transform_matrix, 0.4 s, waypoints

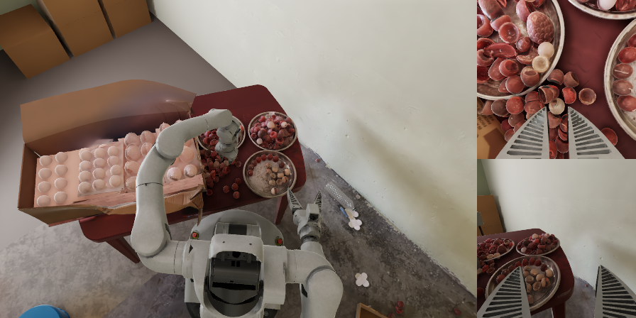R 360 -268 202, 94 -2 -35, -3 -100 0, 119. L 571 78 55, 13 5 -99, -42 -90 -10, 31. Camera -152 -1 1328, 50 1 -87, 7 -100 2
right matrix: 0.348 -0.027 0.937 0.360 -0.013 -1.000 -0.025 -0.268 0.938 -0.003 -0.348 0.202; gripper: 0.119
left matrix: 0.900 -0.416 0.132 0.571 -0.425 -0.904 0.049 0.078 0.099 -0.100 -0.990 0.055; gripper: 0.031

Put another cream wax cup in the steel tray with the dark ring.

left matrix: 0.900 -0.416 0.129 0.573 -0.425 -0.904 0.049 0.079 0.096 -0.099 -0.990 0.025
